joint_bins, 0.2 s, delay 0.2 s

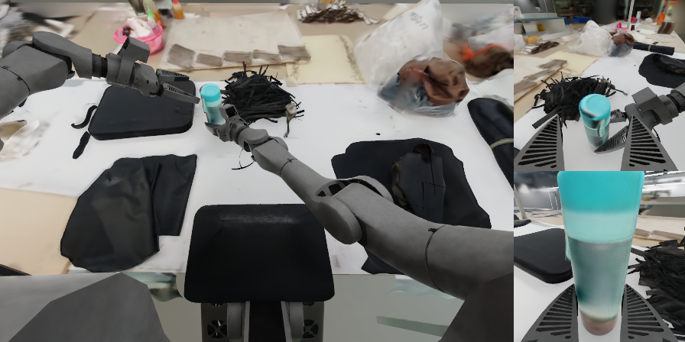R joints -26 12 -30 -46 1 -8 4, 683 193 60, 73 53 -43, 58 -82 -1, 79. L joints -4 56 60 -54 -44 1 -67, 660 248 232, 36 -75 -56, -90 -43 0, 116. Base. Head 0 59. Camera 49 24 694, 52 0 -85, 0 -100 0

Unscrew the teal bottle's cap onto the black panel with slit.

128 128 128 126 128 127 128 81 128 128 130 128 127 128 129 251 128 128 128 128 128
